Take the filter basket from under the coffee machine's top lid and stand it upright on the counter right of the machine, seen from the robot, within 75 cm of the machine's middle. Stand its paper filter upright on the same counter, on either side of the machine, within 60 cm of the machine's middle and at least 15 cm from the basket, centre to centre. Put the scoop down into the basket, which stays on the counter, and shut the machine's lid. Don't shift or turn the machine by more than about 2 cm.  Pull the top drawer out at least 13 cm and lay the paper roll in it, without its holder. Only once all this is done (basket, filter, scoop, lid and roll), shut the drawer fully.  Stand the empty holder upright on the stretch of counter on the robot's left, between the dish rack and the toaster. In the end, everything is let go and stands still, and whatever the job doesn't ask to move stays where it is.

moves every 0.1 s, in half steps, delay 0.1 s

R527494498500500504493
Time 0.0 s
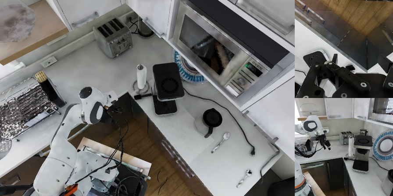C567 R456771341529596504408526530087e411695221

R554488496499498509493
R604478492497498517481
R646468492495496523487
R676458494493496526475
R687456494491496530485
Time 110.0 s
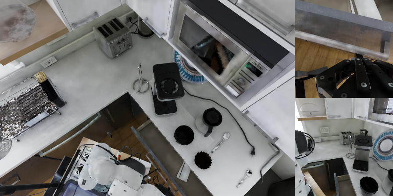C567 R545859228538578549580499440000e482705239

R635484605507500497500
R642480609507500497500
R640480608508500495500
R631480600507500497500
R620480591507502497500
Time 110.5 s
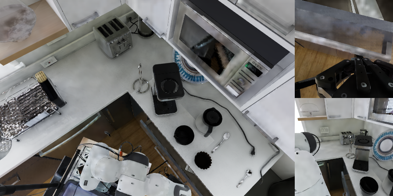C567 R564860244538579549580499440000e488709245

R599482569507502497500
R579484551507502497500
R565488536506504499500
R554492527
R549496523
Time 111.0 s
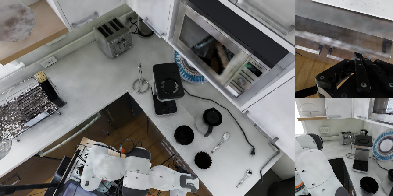C567 R578858256538577551580499441000e492713250

R550496526
R545492526
R542486524
R538480522
R535478519
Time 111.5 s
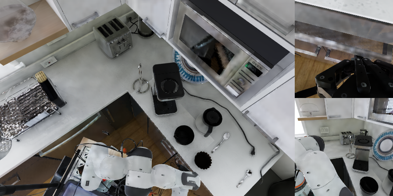C567 R580860257538578549580500439000e494715251

R535476519
R535476519
R534476521
R535476519
R511472502
R486468484
R448454458500496496500
R409440434499492494500
R400400449484478488500
R404364476473462483500
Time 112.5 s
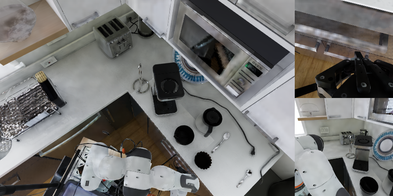C567 R576859251539579547580497440000e491712250

R418332510461450480500
R427316530451444477500
R424318547448442477500
R416326559450440478500
R403344572455440481500
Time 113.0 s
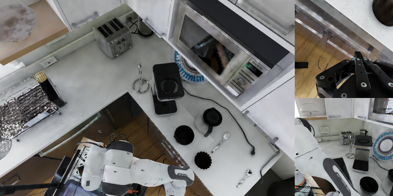C567 R568833251537585537592473471000e470694255

R395356581458442484500
R385370598465442488500
R376378611469442490500
R371386620472442492500
R366390624474442493500
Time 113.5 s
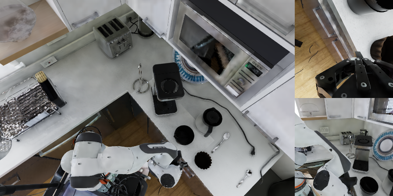C567 R556808270534590529591461515000e441684262

R363392625474440496500
R366394621474442496500e306526497
R368396618473442495500e321536488
R370400614473442495500
R372404611473444495500
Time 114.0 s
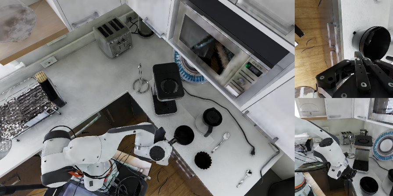C567 R538787297528592527574461555000e411685263

R376406609470444495500
R385408610471444494500
R391408614471444489500
R398414618473444486514
R403420618473444483507
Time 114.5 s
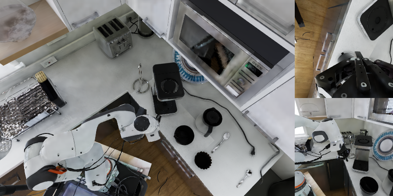C567 R518770323526594524545467583001e393691259

R406428621473442479511
R411432624474442474500
R415438626477442469514
R419442631479442466509e506498490
R425448635482440461517e512494496
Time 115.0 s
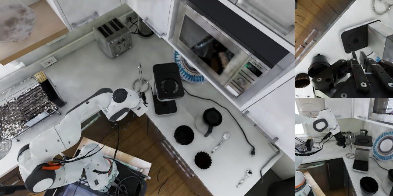C567 R499756352533591524506473596018e389693255

R430452643486440458509
R435458650486440458519
R439462655487440457510
R442462662487440457520
R442460664488438455511
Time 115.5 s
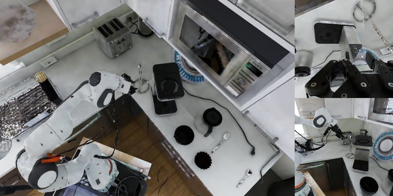C567 R483746381547581535463482591042e390693256

R459472653489446460516
R479484643489452465508
R519518618490468475507
R550544597492480483500
R567558575494490491500
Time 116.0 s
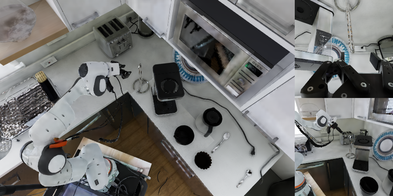C567 R472743407552571548434496575059e396690266

R570560558495496497500
R552540537
R534520521
R520504510
R515498502
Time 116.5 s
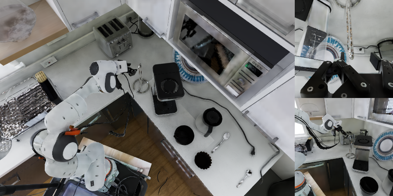C567 R480751416550571550431498573059e406688277

R514498497496502495500
R515500495496502495500
R513502494
R509502494
R503502495
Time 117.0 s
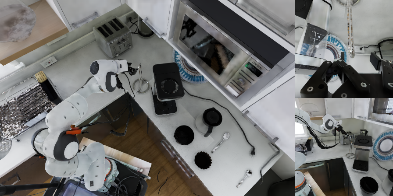C567 R481751417552570549431500573059e407688277

R500502496
hold
hold
hold
R513516510
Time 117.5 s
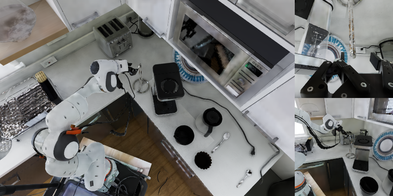C567 R482751416552570548432500573059e407688278

R527534521
R542552535
R550560545
R544550546504498505500
R534534540507496504500
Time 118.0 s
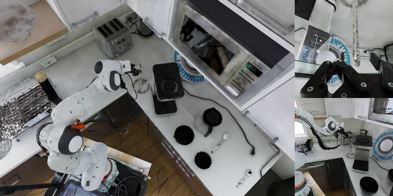C567 R487760419554571545433504574059e410689284

R519516533507496504500
R508508529508496503500
R501502522506496501500
R497498517506496501500
R497496512506496501460
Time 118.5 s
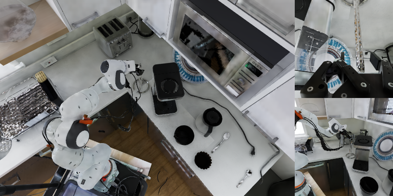C567 R492764423553572545433502574059e415690290

R496494510506496501460
R496496510506496501460
R496496510506496501460
R499498506504496500461
R499500502503498499470
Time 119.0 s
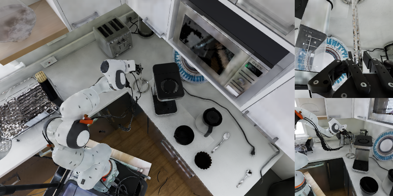C567 R491763424552571547432501574025e415690290

R498502499502498501479
R499506497500500500488
R499506497500500500490
R499506497500500500490
R499504497500500500490
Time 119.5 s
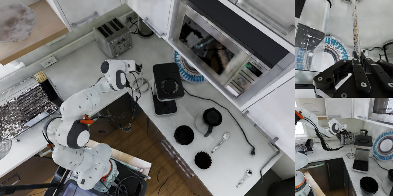C567 R491763425552570548432500573009e416690290

R500504496
R500504496
R500504496
R500504496
R500504496
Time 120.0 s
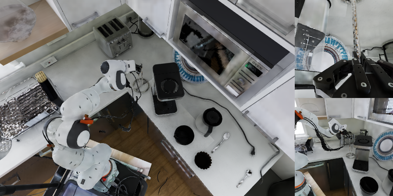C567 R491763425552570549432500573009e416690290

R500504496
R500504496
R500504496
R500504496
R500504496
R500504496
R500504496
R500480496
R500456496
R487436502497496501490
R472420511498492499490
R423428532498480499490
R381440548498468499490
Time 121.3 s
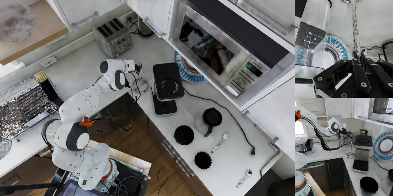C567 R489759424551571549431500572009e416689287

R344454561498458499490
R328462565498454499490
R324464567499452497490
R325464570501450498490
R325462573504448498490
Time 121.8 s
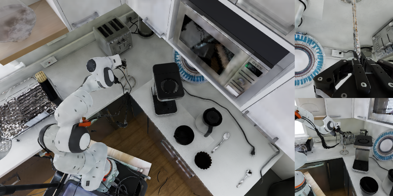C567 R459758432537572559415500553009e416687284

R329458575504448498490
R332454577506448499490
R334452578506450499490
R331452578507450497490
R329456582508450495490
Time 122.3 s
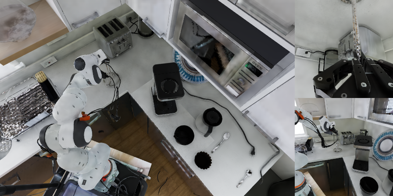C567 R424759442514573567403498523009e416688287

R328462586508450495490
R328468591509452494490
R331470593507454493490
R334472592507456493490
R370480579506464494490
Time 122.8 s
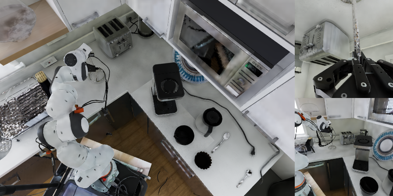C567 R392758451493572569400498492009e410693294

R404486567505474496490
R447500552504484498490
R472508541504490498490
R483502534503492499490e475526525
R486502527503494499490e477522518
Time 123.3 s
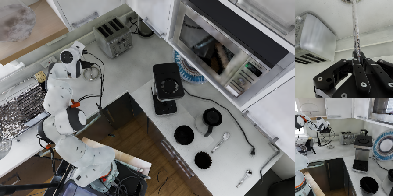C567 R379762458486572568402500480010e405698301

R485508524
R483512520
R481512519
R482512517
R482512517
